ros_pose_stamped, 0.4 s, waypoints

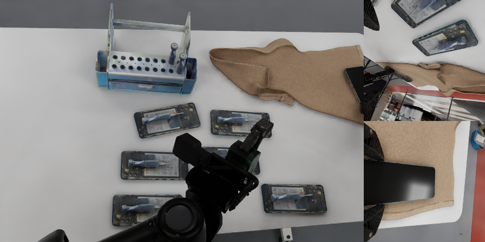R 589 -527 13, 66 13 -74, 19 -98 0, 74. L 421 -125 133, 53 -68 -51, 57 -15 81, 94. Camera 152 207 889, 38 -16 -91, -6 -99 15
right_pose: {position: {x: 0.5892, y: -0.5274, z: 0.0135}, orientation: {x: -0.927, y: -0.088, z: -0.362, w: 0.034}}
right_gripper: {position: 0.0741}
left_pose: {position: {x: 0.4208, y: -0.1253, z: 0.1334}, orientation: {x: 0.756, y: 0.426, z: 0.074, w: 0.492}}
left_gripper: {position: 0.0942}

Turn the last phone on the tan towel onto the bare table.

right_pose: {position: {x: 0.5874, y: -0.5242, z: 0.0444}, orientation: {x: -0.922, y: -0.084, z: -0.372, w: 0.058}}
right_gripper: {position: 0.0553}
left_pose: {position: {x: 0.4208, y: -0.1258, z: 0.1351}, orientation: {x: 0.754, y: 0.408, z: 0.086, w: 0.507}}
